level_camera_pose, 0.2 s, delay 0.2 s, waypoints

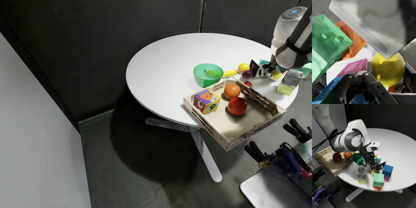R 587 512 681, 35 91 22, -93 37 -2, 51. Camera 554, -6 71 70, 100 8 0
R647628420535591522407537498051

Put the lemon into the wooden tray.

R637603413536591521407537498011
